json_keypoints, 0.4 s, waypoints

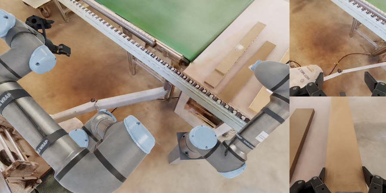R 498 -1055 43, 45 -46 -77, -71 -70 0, 78. L 367 368 423, 46 1 -89, 2 -100 0, 88. Camera -166 -24 962, 48 -1 -88, -4 -100 -1
{"right": {"points": [444.5, -1000.4, 135.8, 533.1, -1020.7, 43.4, 463.2, -1089.3, 43.4]}, "left": {"points": [312.0, 367.3, 529.9, 368.0, 314.5, 423.3, 365.7, 422.1, 423.1]}}

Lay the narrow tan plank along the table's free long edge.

{"right": {"points": [444.5, -1002.4, 104.9, 519.2, -1037.1, 12.9, 477.8, -1077.7, 13.0]}}
